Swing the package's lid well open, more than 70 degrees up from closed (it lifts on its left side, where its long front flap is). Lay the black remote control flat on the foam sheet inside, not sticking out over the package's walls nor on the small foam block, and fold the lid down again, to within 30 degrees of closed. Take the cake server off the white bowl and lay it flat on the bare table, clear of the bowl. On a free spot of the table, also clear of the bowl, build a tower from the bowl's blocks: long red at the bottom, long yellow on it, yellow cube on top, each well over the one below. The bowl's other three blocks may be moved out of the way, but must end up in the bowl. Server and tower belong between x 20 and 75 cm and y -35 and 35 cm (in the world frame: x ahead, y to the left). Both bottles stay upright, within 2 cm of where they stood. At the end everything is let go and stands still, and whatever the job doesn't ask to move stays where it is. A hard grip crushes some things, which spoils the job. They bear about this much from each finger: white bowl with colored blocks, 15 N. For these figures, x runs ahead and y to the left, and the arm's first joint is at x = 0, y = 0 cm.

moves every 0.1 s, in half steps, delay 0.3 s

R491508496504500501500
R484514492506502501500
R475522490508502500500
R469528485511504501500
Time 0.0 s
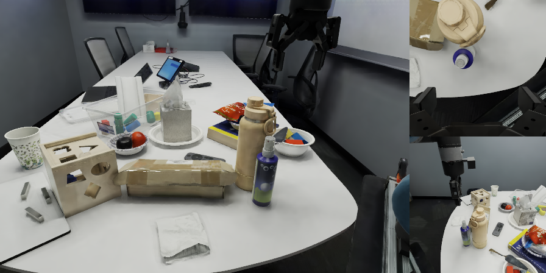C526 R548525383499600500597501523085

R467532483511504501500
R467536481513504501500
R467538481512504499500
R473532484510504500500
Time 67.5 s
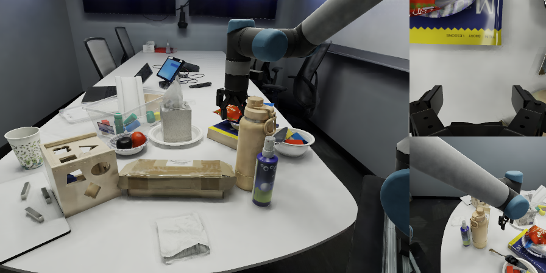C526 R527579442501600501574500433073

R549510488
R549510488500496500500
R538508488
R538508488
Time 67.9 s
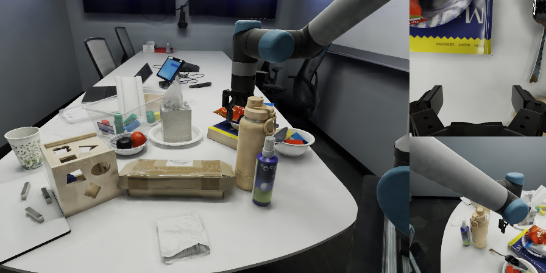C526 R532579441501600501575500434073

R540508486
R541510484500496500500
R545510481
R547510480
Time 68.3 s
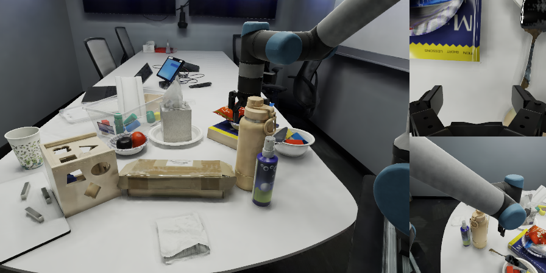C526 R537580440501600501576500435073

R547510480
R545510481500496500500
R539510482
R537508485
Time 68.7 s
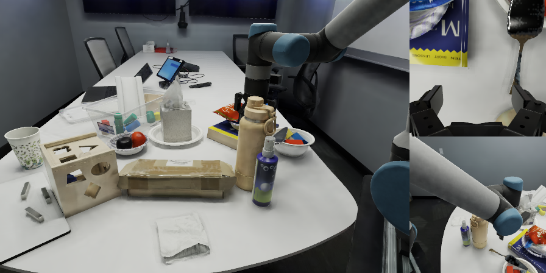C526 R543581438501600501577500436073

R534508486
R532508486
R530508486498498500500
R528508487
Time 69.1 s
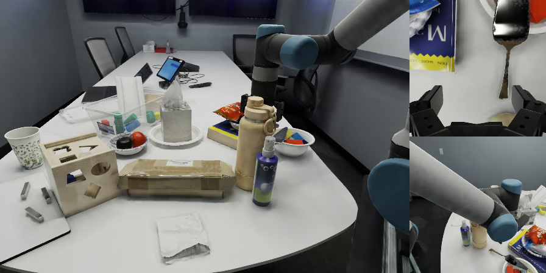C526 R547582437501600501577500437073

R526508487
R524506488
R522506488500498498500
R520506489
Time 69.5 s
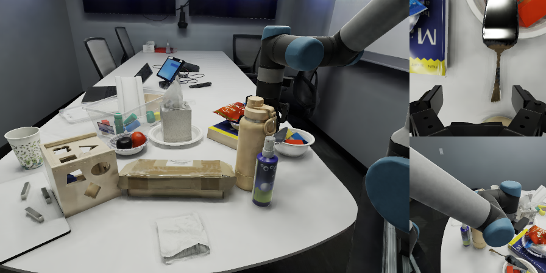C526 R550582436500600501578500437073

R518506489
R517506492
R515506492
R515504492
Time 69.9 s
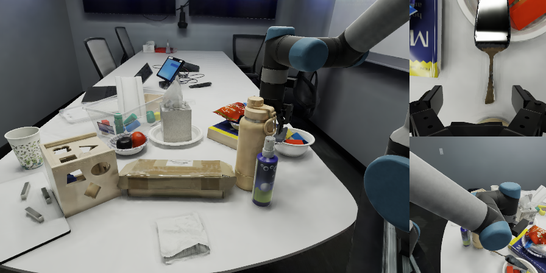C526 R553583434501600501578500438073

R513504493
R513504493
R511504493
R511504493
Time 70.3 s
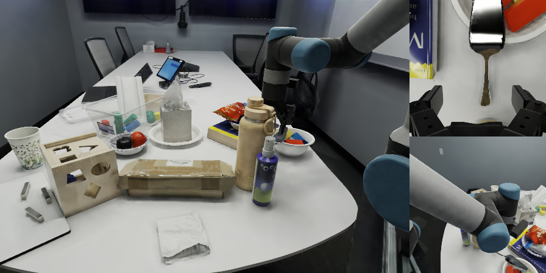C526 R554583434501600501578500438073

R509504494500498500500
R509504494
R509506496
R509506496
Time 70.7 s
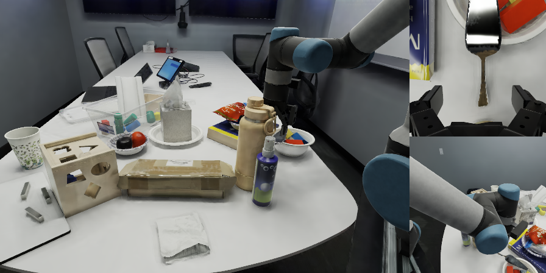C526 R556583433501600501578500438073

R509506494
R509504494
R509504494
R509504494
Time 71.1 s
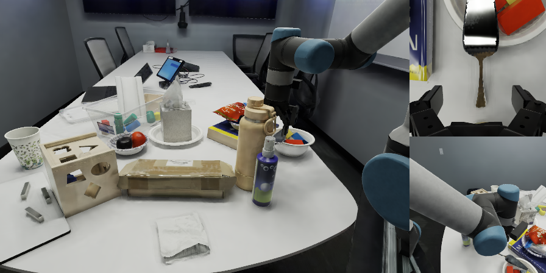C526 R557583433501600501579500439073

R507504494
R505504495
R503504495
R501504496
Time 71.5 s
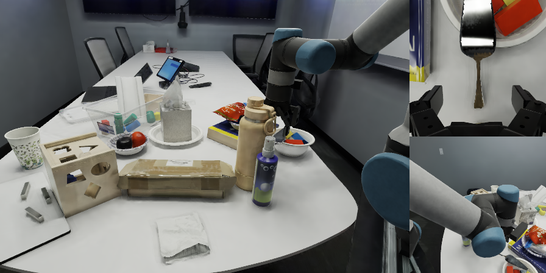C526 R558583433501600501579500439073

hold
hold
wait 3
R500512500500500500460
R500524502500498500460
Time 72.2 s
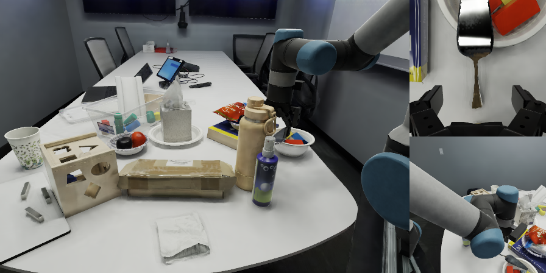C526 R558584432501600501579500439073

R500534500500498500460
R500544500
R500540500498500500460
R500544500498500500471
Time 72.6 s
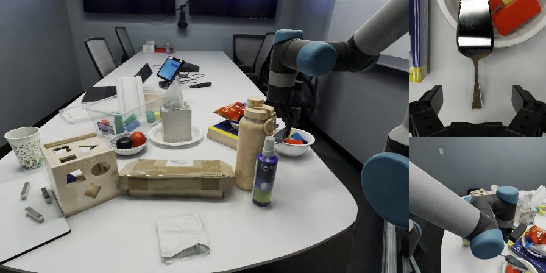C526 R558585432501600501579500439064

R500546500498500500486
R500548500500500500487
R502550500500500500492
R502544500
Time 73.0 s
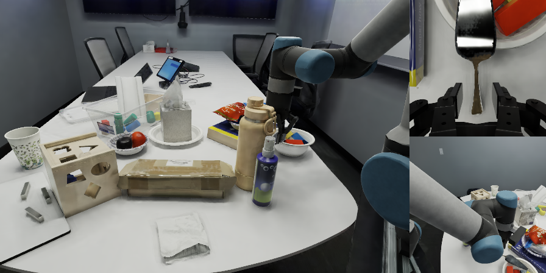C526 R558590432501600501579500439030

R502536500
R502530500
R502524500
R500522500
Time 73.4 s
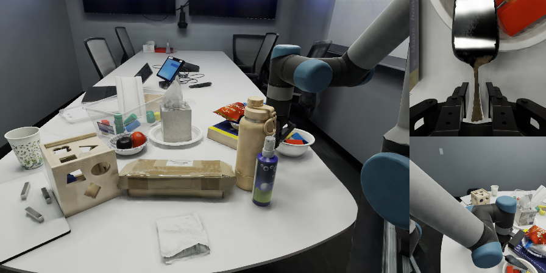C526 R558595432501600501579500439019

R500516500
R500512500
R502506500498500499481
R502504500498500499481
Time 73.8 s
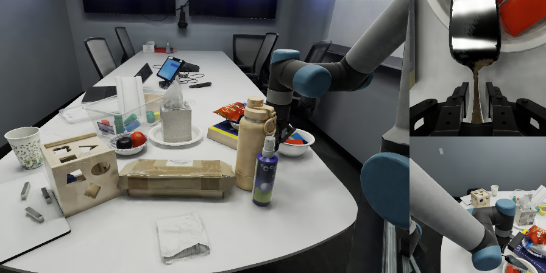C526 R558598432500600501579500439019

R502500500498500500481
hold
R500496502500500500490
R500494502500500500493
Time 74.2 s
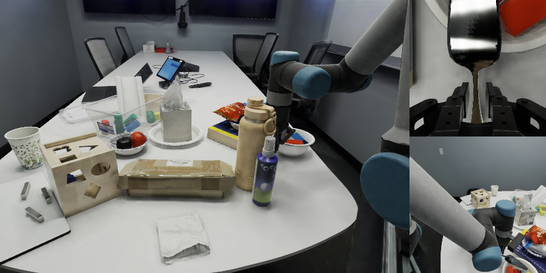C526 R558599432501600501579500439011

R500490502500500500493
R499488502500500500493
R499476502
R499464502
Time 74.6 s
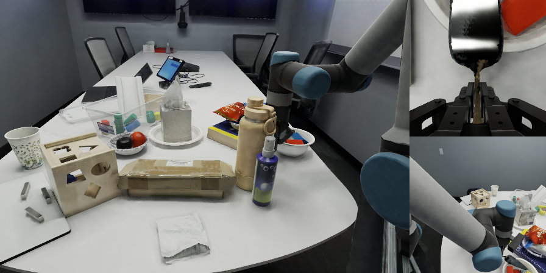C526 R558599432501600500579500439007

R499436502
R499414502
R493410506502498500493
R487414507502494500493
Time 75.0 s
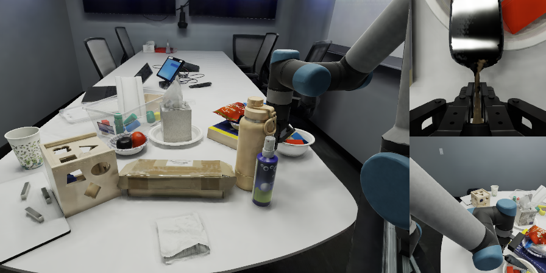C526 R558597432501600500579499439007

R466410514500486500493
R446404522498478499493
R425390529496470499493
R410378535494464499493
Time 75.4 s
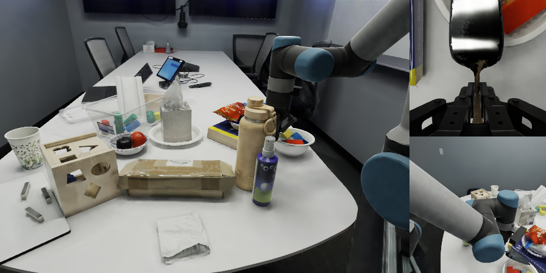C526 R557586432501600500580499440007

R400368537491460498493
R394362539491458498493
R416392529494466499493
R441426519496476499493
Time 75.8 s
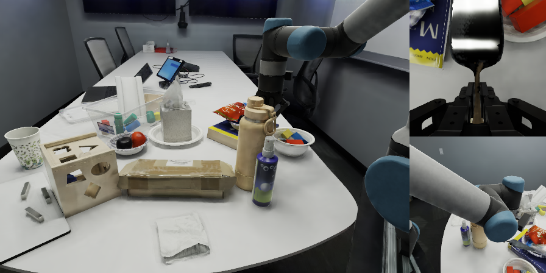C526 R549574436502600497587497451007

R465456509498486500493
R481478505498492500493
R490490500
R494496501
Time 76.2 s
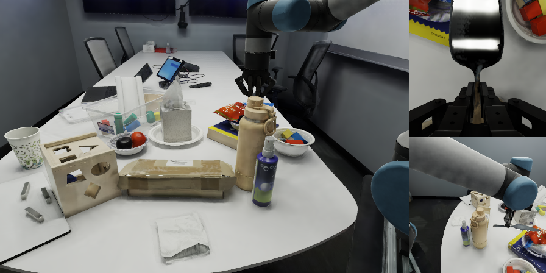C526 R539561440503600495593495462007

R496498499
hold
hold
hold
